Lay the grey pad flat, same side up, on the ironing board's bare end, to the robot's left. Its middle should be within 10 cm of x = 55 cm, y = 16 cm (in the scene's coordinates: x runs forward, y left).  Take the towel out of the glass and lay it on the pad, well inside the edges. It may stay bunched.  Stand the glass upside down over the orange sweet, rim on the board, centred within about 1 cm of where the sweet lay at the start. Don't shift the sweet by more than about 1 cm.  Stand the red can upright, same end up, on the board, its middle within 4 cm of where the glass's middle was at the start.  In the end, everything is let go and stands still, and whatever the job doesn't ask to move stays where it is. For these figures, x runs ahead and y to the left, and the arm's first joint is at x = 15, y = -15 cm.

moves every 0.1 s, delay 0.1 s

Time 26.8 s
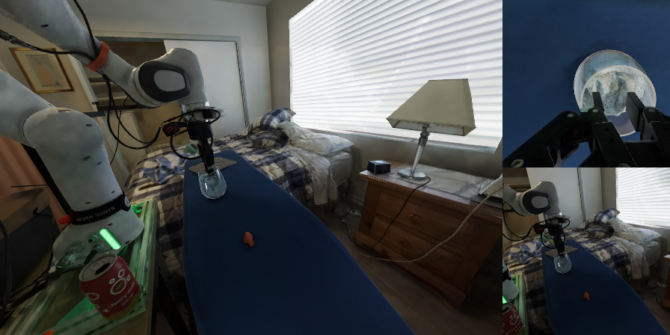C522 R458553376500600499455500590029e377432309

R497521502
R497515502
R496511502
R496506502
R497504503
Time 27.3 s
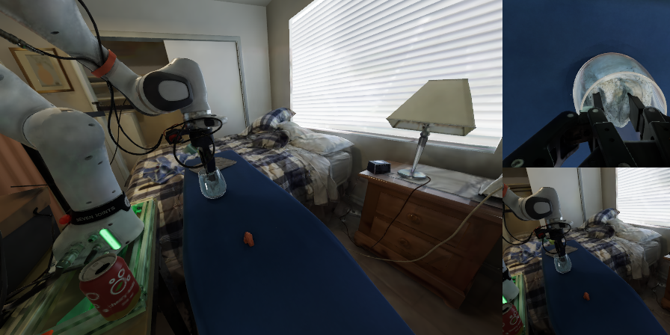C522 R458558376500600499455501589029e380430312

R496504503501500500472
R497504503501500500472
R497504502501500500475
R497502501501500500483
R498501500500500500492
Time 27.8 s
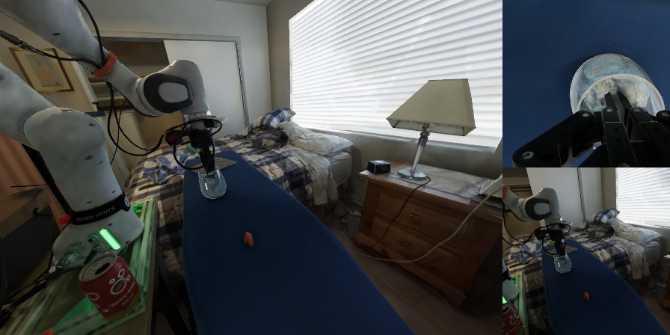C522 R457559377500600500455500589005e381430312

hold
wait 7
R499492500
R498484500
R498476499
R498468499
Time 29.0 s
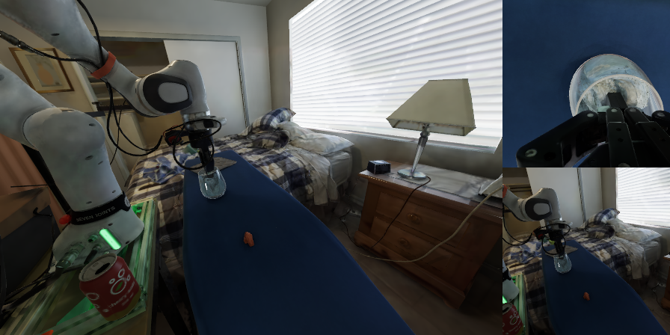C522 R457558377500600499455500589002e380431311

R499462498
R500458497
R499455497e476521471
R497453498e478521472
R497446499
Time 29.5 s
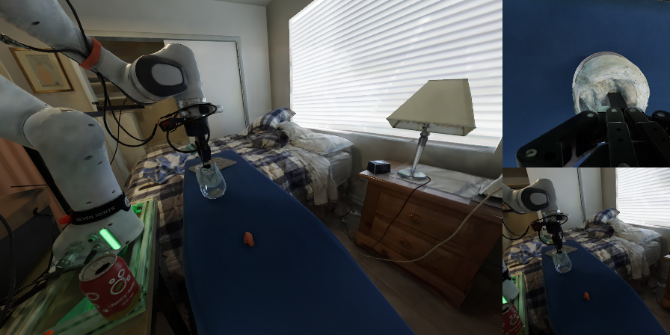C522 R456548376501600498454502589002e374435303

R496440500
R497444501
R497450502
R497465502
R496477503502499503499
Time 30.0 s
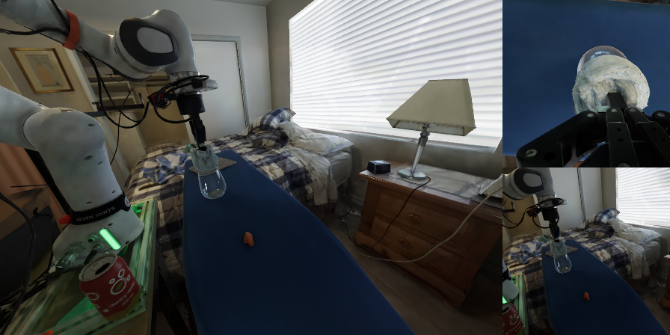C522 R457532375502600499456502590002e369441297

R496485503501499503499
R496488503501499503499
R496489503501499503499
R496489503501499503499
R497490502
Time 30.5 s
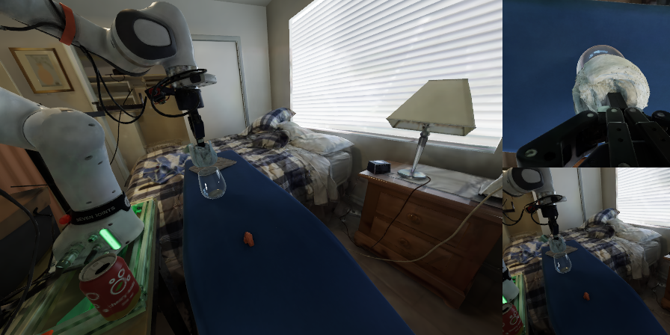C522 R456530376502600499457501590002e368442296

R499493501
R500497500
hold
hold
hold
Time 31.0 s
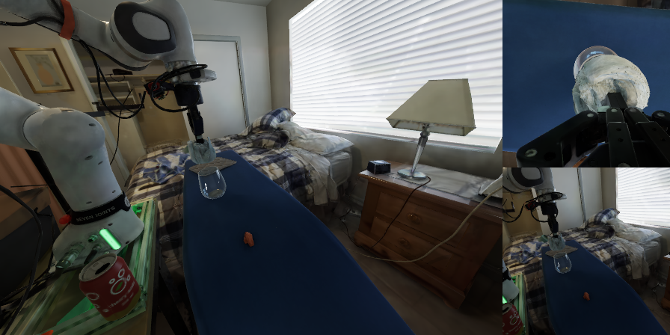C522 R456527376500600500455500590002e368442296

hold
R498501509500495500499
R495501520500491500499
R493501531500487500499
R493502538500485500499
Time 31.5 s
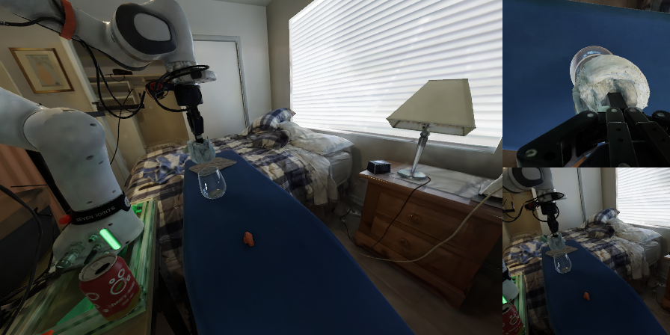C522 R454527379500600501451499587002e370442296

R494502541499483499499
R497503542499483499499
R498505543499483499499
R499506543499483499499
R499507543499483499499
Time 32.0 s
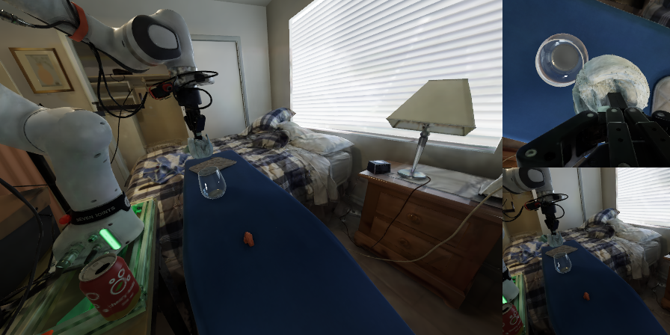C522 R450527392499600500433499574002e379439298

R499508543500483499499
R499509543500483499499
R500510543500483499499
R500512543500484499499
R500513543500484499499
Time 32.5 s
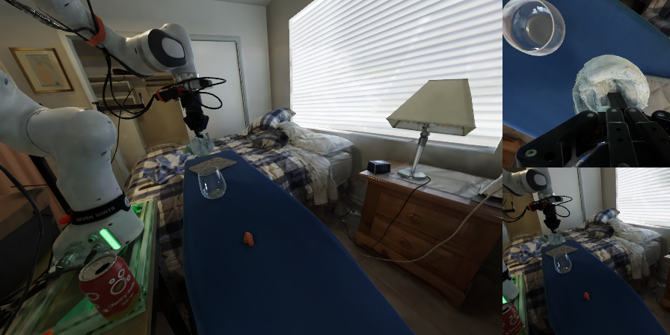C522 R446529407499600500418500557002e388434306

R500515543500484499499
R501516542500484499499
R501517542500484500499
R501518542500484500499
R501518542500484499499
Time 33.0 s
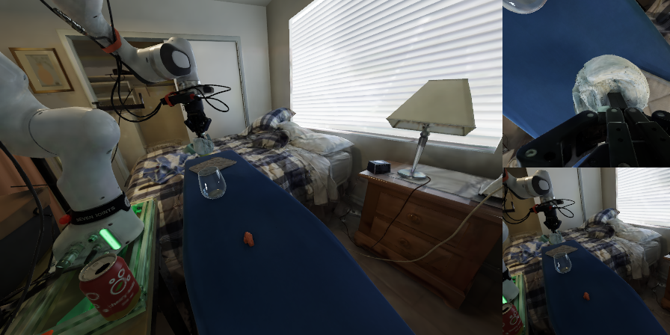C522 R443533421499600500407499538002e395429318

R502518542500484499499
R502518542500484499499
R502518542500484499499
R503518543500484498499
R503518543500484498499
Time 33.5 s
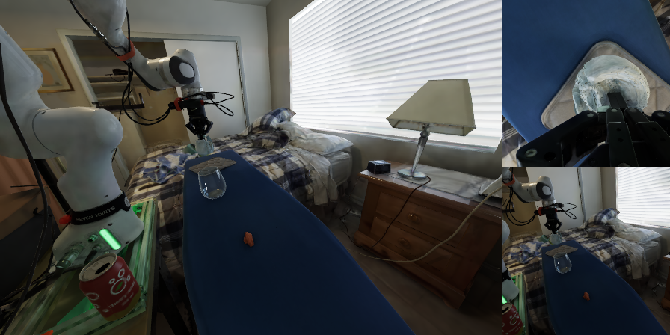C522 R439537435498600500401498517001e399425333

R503520542500485498499
R504522541500485498499
R505527538500486497499
R507531535500487497499
R509536528500490497499
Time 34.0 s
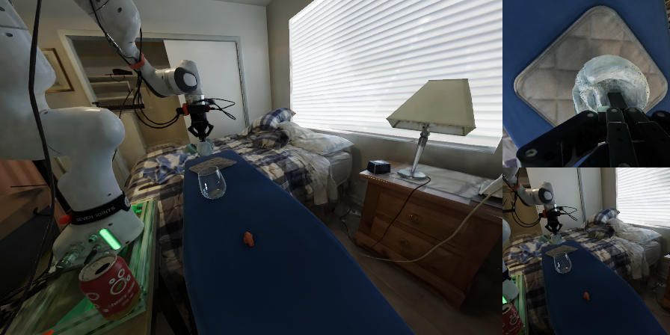C522 R435543449497600500400497497001e397424350

R510539522500493497499
R513538514500496496499
R514535509500498496499
R514525505501499496499
R513515504501500497499
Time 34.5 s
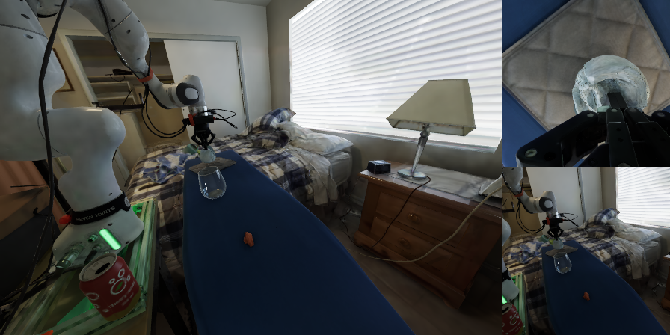C522 R435555455498600499401497488001e392425365

R512507503501501497540
R510503503502501498540
R510502503502501498540
R509502502502501498532
R508503501501501498524
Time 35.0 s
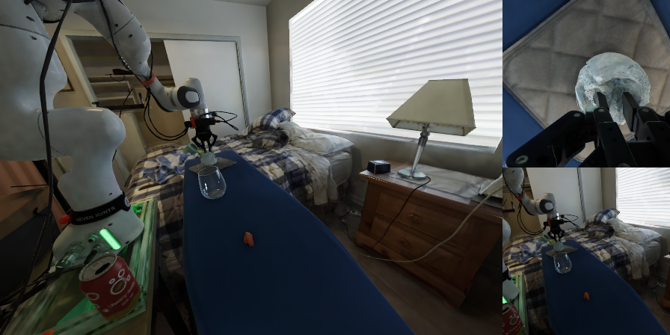C522 R436557455499600499401499488024e391425369

R506503500501501499516
R503503499500500499507
R500502499
hold
hold
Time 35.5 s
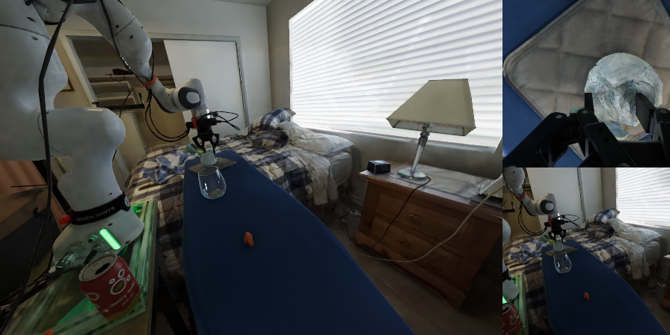C522 R438558456500600500401500488044e391426370

hold
hold
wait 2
R500489499500500500512
R500479499500500500512
R500463499500500500530
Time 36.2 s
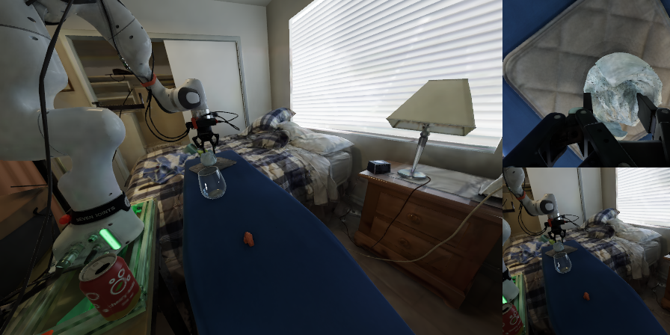C522 R438558456501600500401500488051e391425369

R499448498500501501522
R498446497500502501531
R497449496500502501524
R498465494499502501515
R498478494498502500507
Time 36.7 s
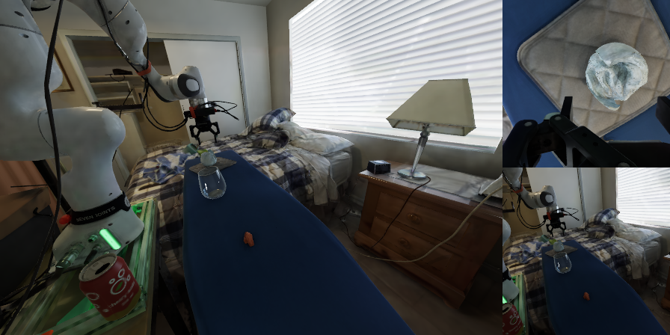C522 R438545457500600502401500487084e394424360

R499488494
R501492494497501499500
R501493495497501499500
R501493495497501499500
R501493497
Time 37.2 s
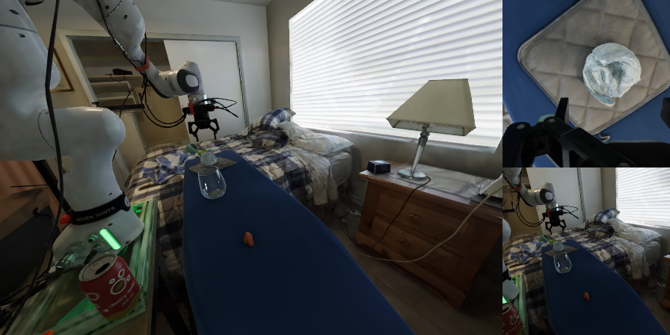C522 R438542456499600501401499487087e396424357

R500494498
R500496499
R501498499
hold
hold
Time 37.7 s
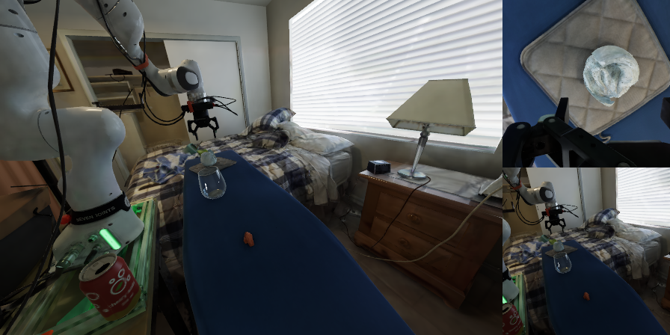C522 R438540456500600500401500488087e396424356

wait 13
R502501498e501500498
R507499492500498500500e503500492
R515495483501495501500e507500483
R525491470501491502500e511500472
R532487457502488504500e515501458
R536484446503485506500e518504444
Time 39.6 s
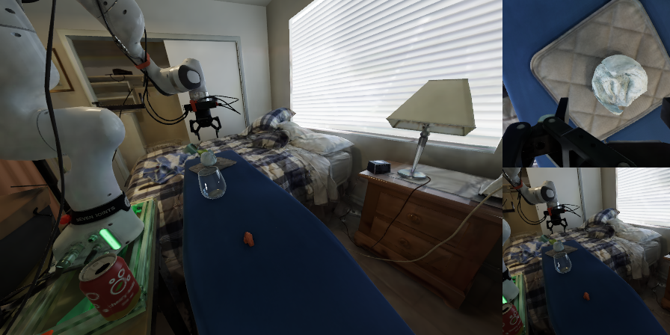C522 R443539452500600498401500484087e397424353

R536483436504482507500e520507432
R533484429506479508500e518511423
R528487424507477509500e515516416
R522491421509475509500e511522411
R516495420510474509500e506528409
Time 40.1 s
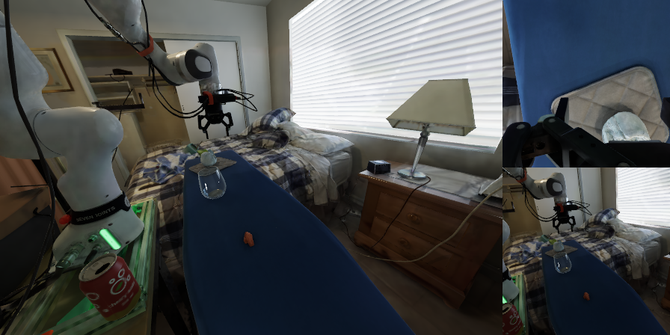C522 R460535427495600498407494463087e401426334

R509500421512472509500e501534408
R502504425513471509500e495540410
R496507431515471508500e490545413
R491510438516471506500e486549418
R486512446517472505500e482552425
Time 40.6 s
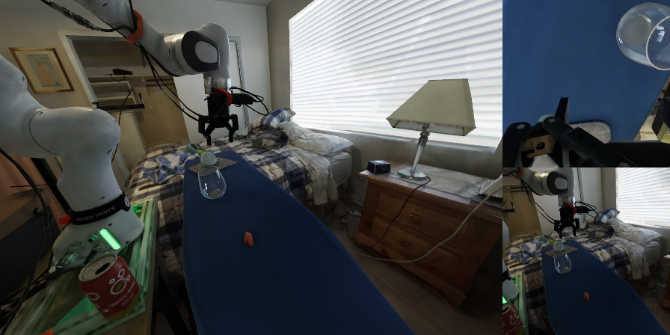C522 R467535395485599503425491435087e399435307

R483513454517474504500e480553432
R482513464516475503500e480552440
R482512472516478502500e481549449
R484511481514481501500e483545458
R486509489512484500500e486538467
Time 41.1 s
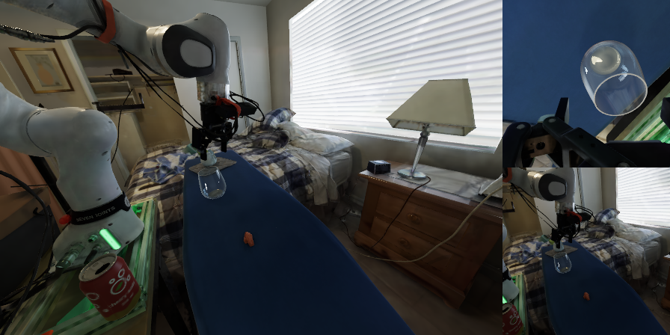C522 R464540375479597511447498415087e392449288

R488507496510488500500e491529476
R490504502507492500500e496521484
R493503505505495501500
R494503506504496501500
R496503506503497501500
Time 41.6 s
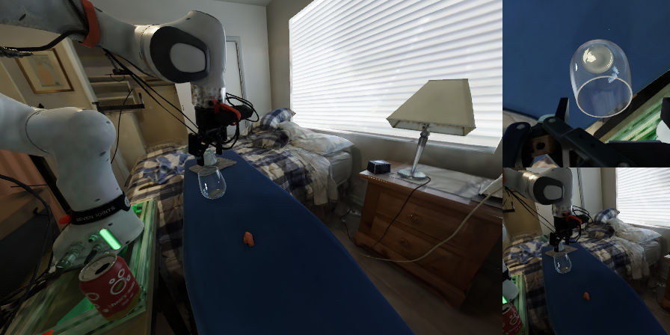C522 R461541372478596516455504411087e388456282

R496503506503497501500
R496503506503497501500
R496503505503498501500
R498502505503499500500
R499501504
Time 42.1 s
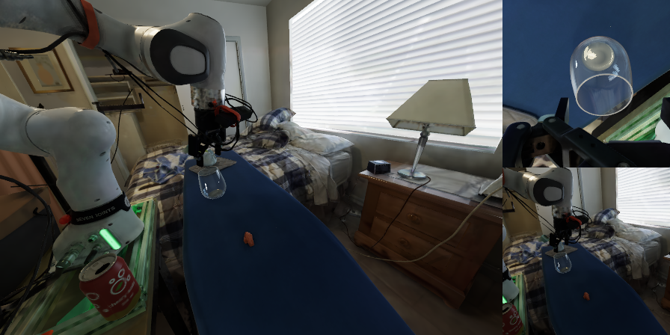C522 R460542372477596517457506410087e388457281

R500500503
R501500502
hold
hold
hold
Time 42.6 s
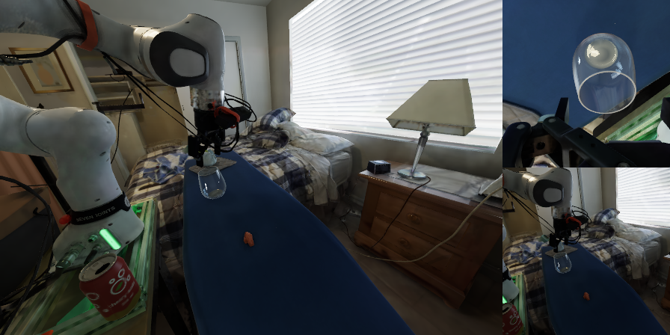C522 R460542373477595519458508410087e388459280

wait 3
R499509502
R495518504500500501500
R493525505
R492528506
R495520504
R496517502
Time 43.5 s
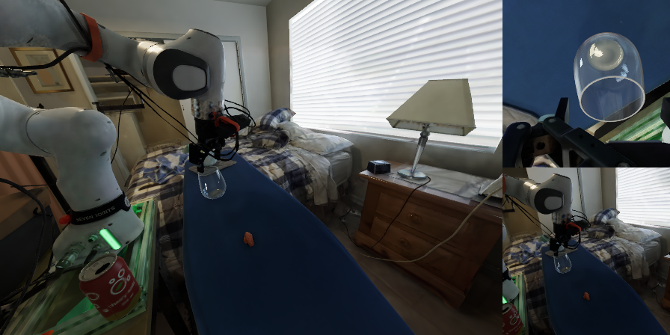C522 R458548375476595520459509409087e390459279

R497516501
R498513500
R498513500
R498512500
R498512500
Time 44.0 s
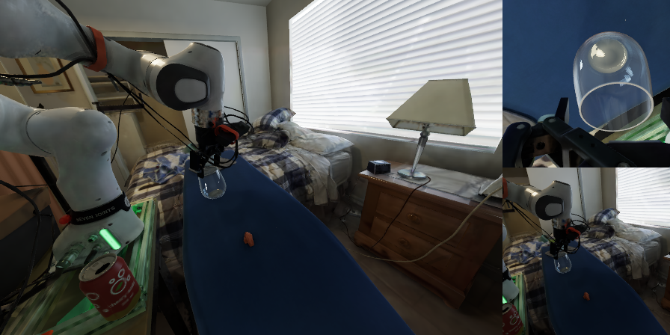C522 R457552376476595520459509409087e391459279

R499510499
R499510499
R499510499
R499511500
R499510500e505498502
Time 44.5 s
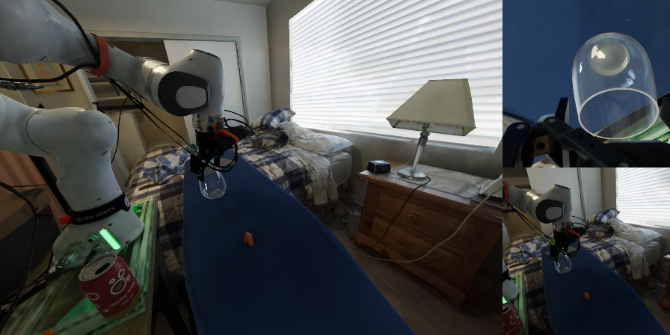C522 R456555377476595520459509409087e392459280

R499507499e504498502
R500505499
R500502499
R500502499
R500502499499502500460
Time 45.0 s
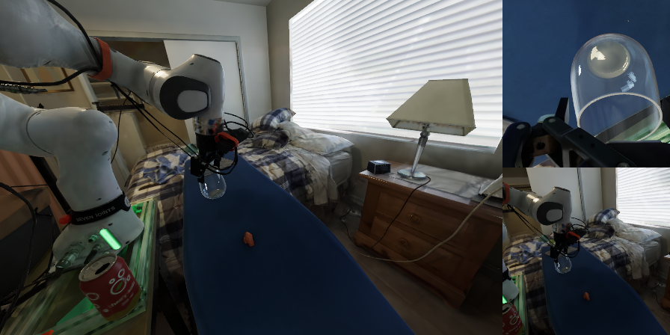C522 R456557377476595520459508409087e393459280

R500502499499502500460
R500501499499501500460
R500501499499501500460
R500501498499500500460
R500501498499500500460
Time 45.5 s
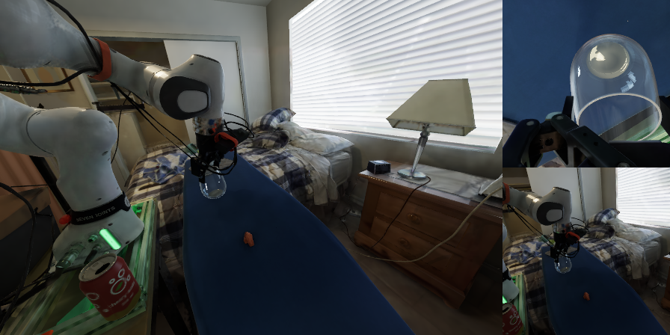C522 R456557377476595520458508410078e393459280

R500501498
R500501498
R500501498
R500501498
R500501498
R500501498
R500501498
R500501498
R500501498
R500501498
R500501498
R500501498
R500491498498501499490
R500481498496502498490
R503473498492504493490
R505468497488506489490
R507476496484508487490
R509487493482509485490
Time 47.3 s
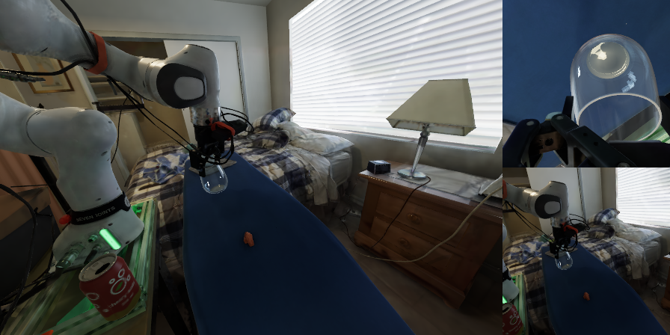C522 R458552378484598514454505411078e391456282

R511497492480510485490
R514501494481510484490
R516501495481510483490e504464537
R518501497481510482490
R518500498481510482490
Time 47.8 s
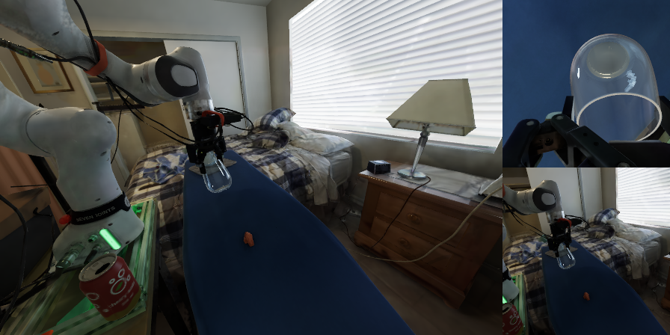C522 R461552376503600492444495418078e391445292

R519499500481510482490
R520499500481511482490
R521499501481511482490
R523498501480511481490
R525496501480510481490
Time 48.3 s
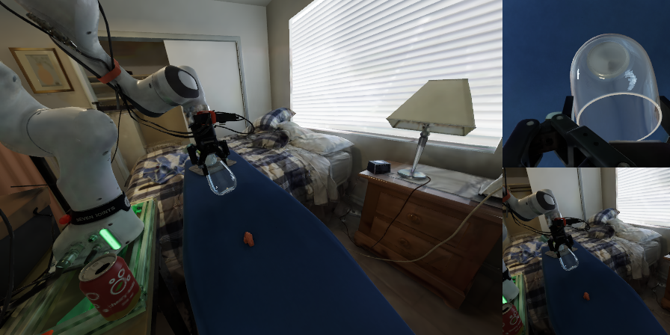C522 R465554376520593469432490427078e395433309

R527495502480510480490
R527494501479511480490
R527494501479511480490
R527493501478511480490
R526492501478511480490
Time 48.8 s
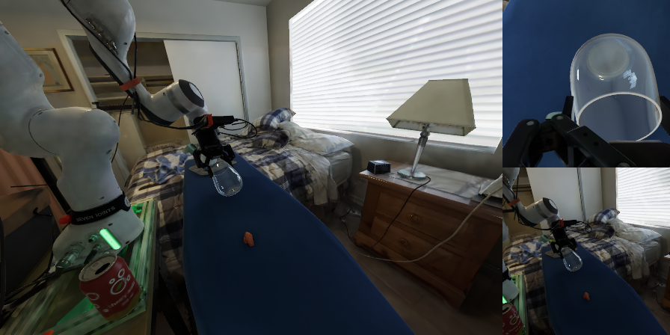C522 R470556375532578447422490438078e399425336

R524492502478512480490
R521492503478513480490
R520493504478514480490
R518498505479513482490
R517504505480512483490
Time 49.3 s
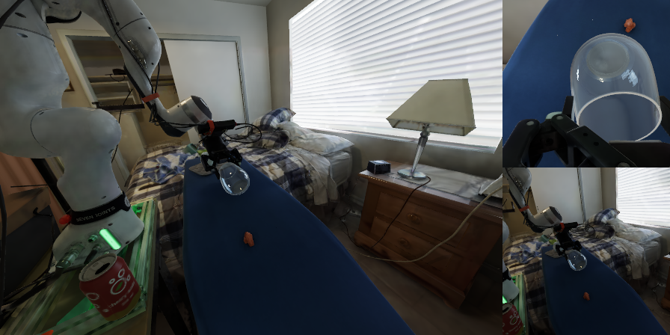C522 R477557374540556427414495449078e398427368

R512508505485509487490
R508511505489507491490
R504511505493505494490
R502510505497505497490
R501506506500505498490
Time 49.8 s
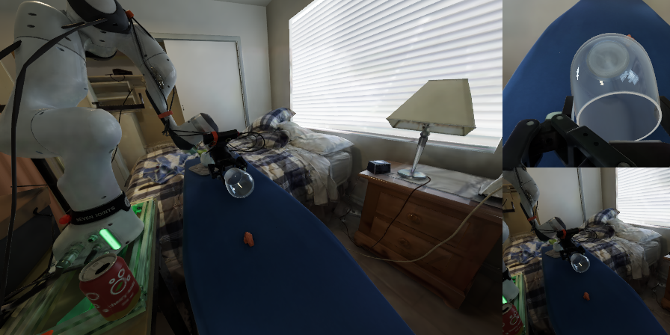C522 R480563374542538418411498454078e395437393

R500502505501505499490
R499498505502505499490
R498498505502504500490
R497498505503504500490
R497498505503504500490
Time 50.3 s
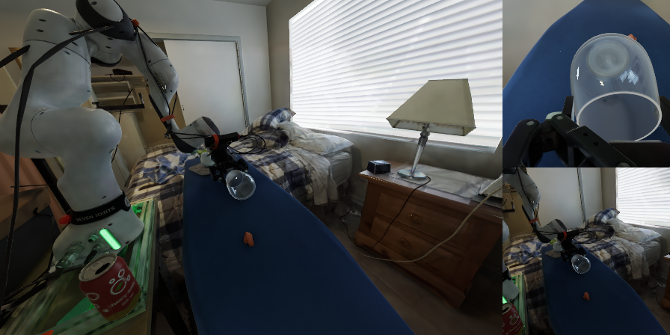C522 R481564374542536417411499455078e395440397

R497498505502504500514
R497498504502503501510
R497498503501502501510
R497497501
R497496499
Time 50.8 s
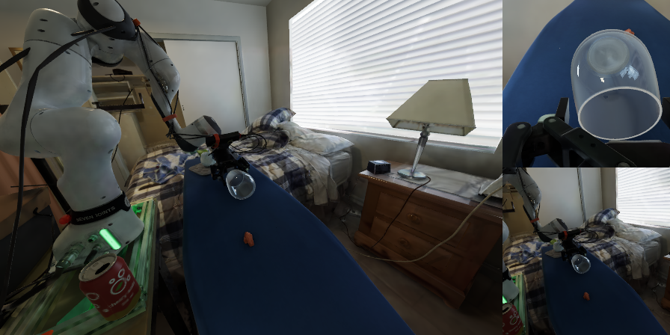C522 R481565376539538416409501458087e396440397

R498496498
R499497498
R499498498
R499499498
R499500498
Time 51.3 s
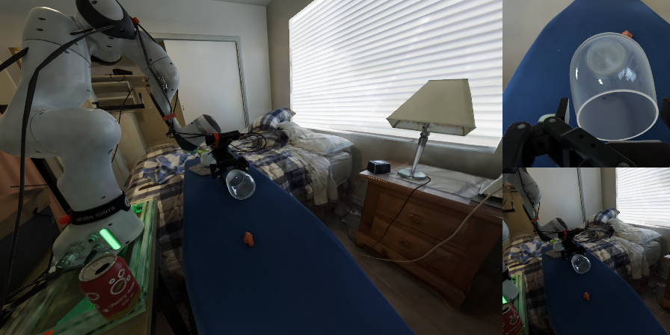C522 R481563376538538416409501459087e396439396

R499501498
R497498503504499502500
R495496509508500504500
R494494513515500507500
R493493514521500509500
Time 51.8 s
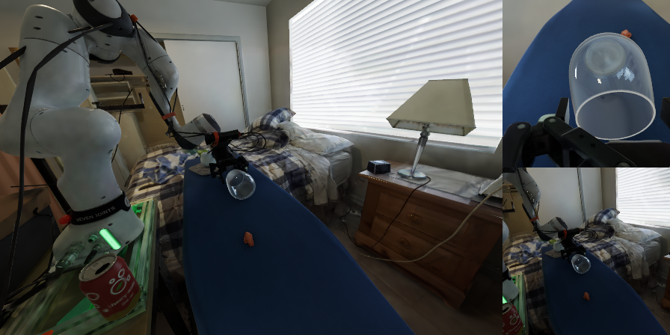C522 R480563377538541417409500458087e396438393

R493494511526500511500
R493495508529500513500
R493496507530500514500
R493497507530499513500
R493498507530498513500
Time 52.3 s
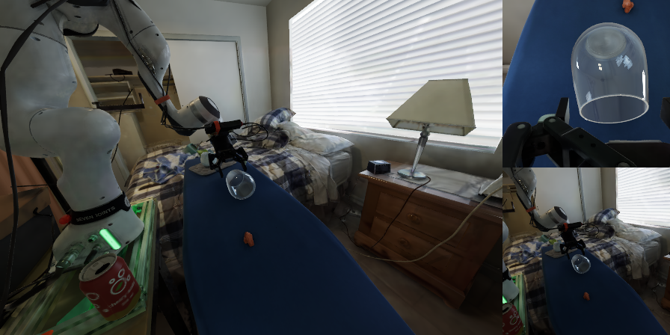C522 R479560381530566431408499460087e398428373

R493499508530498512500
R493500507530498512500
R493501508530499512500
R493502508530499513500
R493501509529499513500
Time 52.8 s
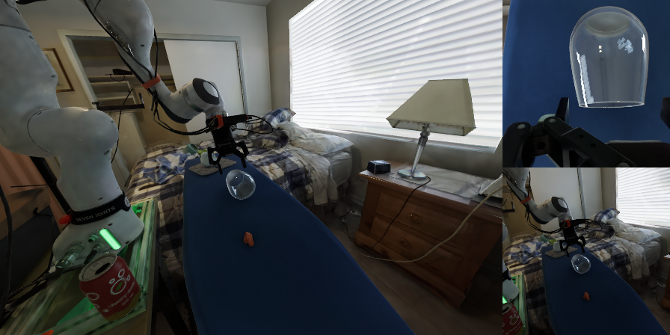C522 R478558381519588457409499459087e399424346

R494501509529499512500
R495501510529499511500
R496502509529499511500
R497503509529499511500
R498504508529499511500
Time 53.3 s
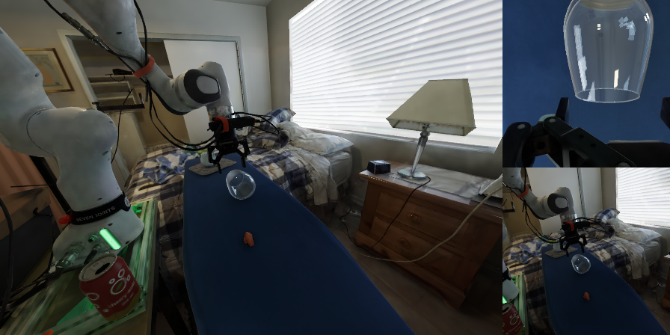C522 R477558382504599488409498459087e399427326

R498505509529499511500e511526442
R498505510529499511500e513531441
R499505512529500511500
R500507514527500510500
R503509514524500508500
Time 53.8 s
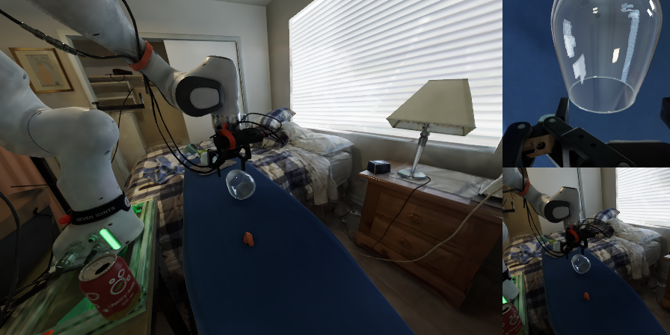C522 R475559382489597521409498459087e400435307

R505509513519500506500
R506509512514500504500
R507509510509501502500
R508510509506501501500
R509511507505501501500
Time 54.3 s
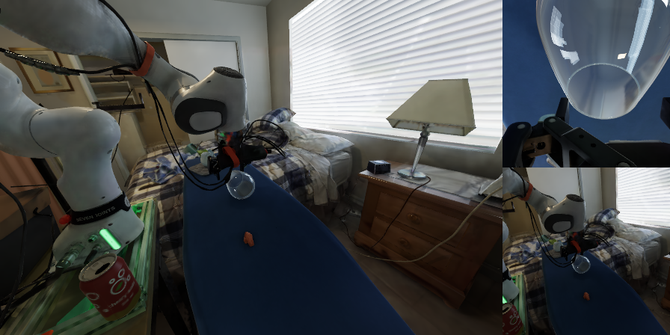C522 R473562385481589540409499458087e404445295

R510510505503501500500
R512508503
R513505502
R513504501
R513504500
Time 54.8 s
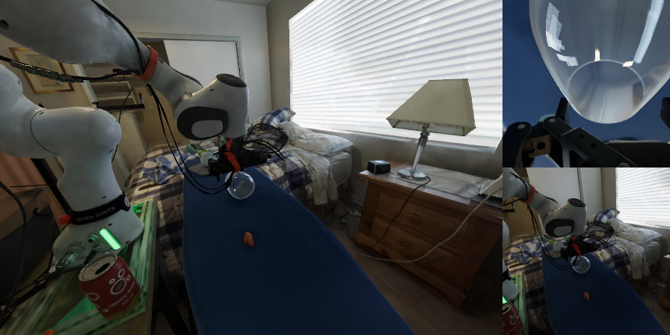C522 R472564386479587543409499458087e406447293

R513504499
R511504499
R507503498
R504502498
R501502497
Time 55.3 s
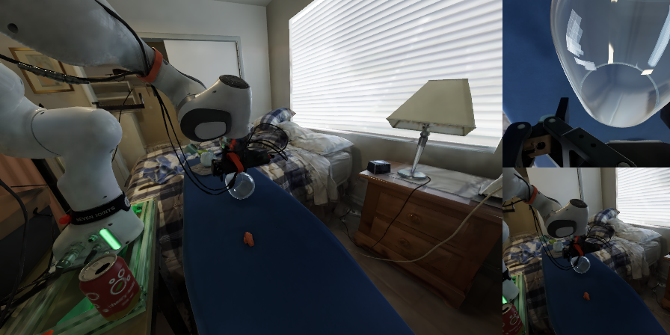C522 R475564387480587545409500459087e408448294

R500502497
R499502497
R499501498
hold
hold
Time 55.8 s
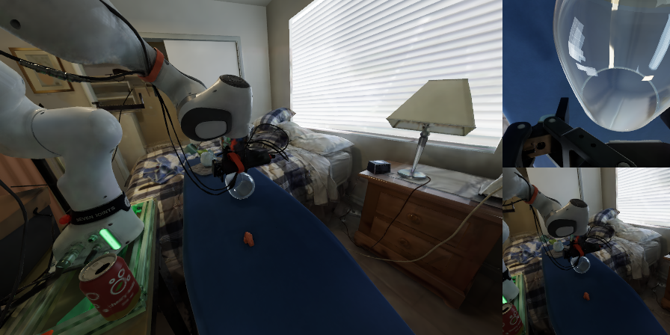C522 R476565386481588543409500459087e408447295

R498499501
R498499502
R498499502
R499499502
R499499501
R499499501
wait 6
R498503501497498499500
R496507503494496497500
R497509500492496496500
R500511495491496495500
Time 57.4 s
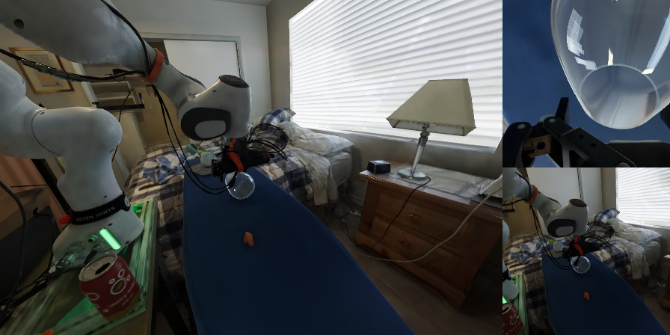C522 R475565387480588543409500458087e408446296

R505509487491497496500
R508507481493498497500
R508505483494498498500
R510504482495498498500
R510503481496498498500
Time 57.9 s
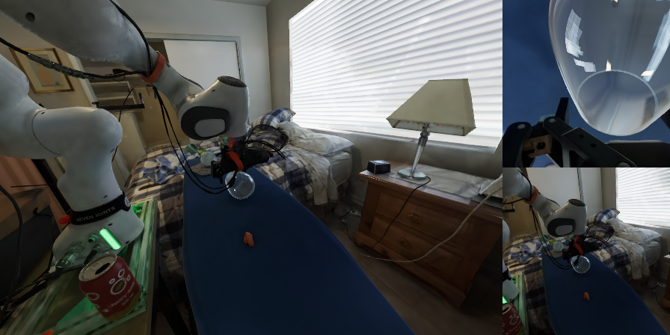C522 R475567386482591538410500456087e409443299

R510503480496498498500
R508503481496499499500
R508503481496498499500
R507503481496498500500
R508503480496498500500
